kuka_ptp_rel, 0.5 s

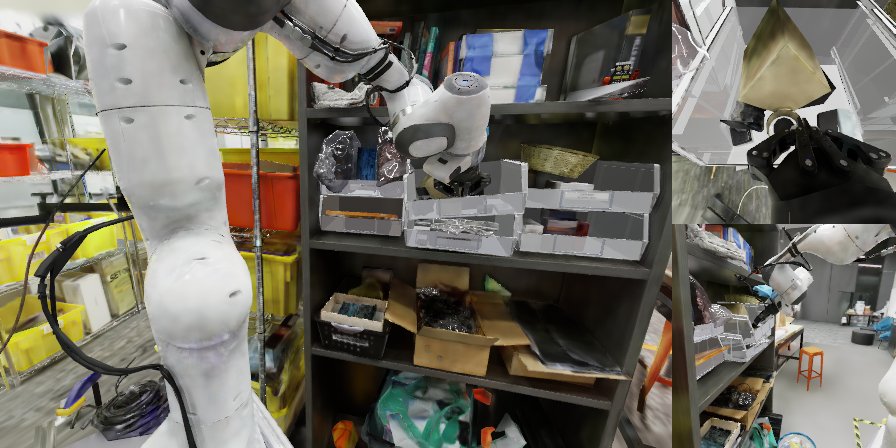R joints -13 -6 7 -127 54 154 99, 647 -44 150, 66 25 -71, 48 -87 14, 6. Camera -100 -380 289, 65 71 -27, 74 -67 1

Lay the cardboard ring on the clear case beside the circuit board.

PTP_REL {A1 -0.26, A2 -5.26, A3 -1.35, A4 1.60, A5 -3.63, A6 -4.91, A7 5.01}
GRIP(0.4)
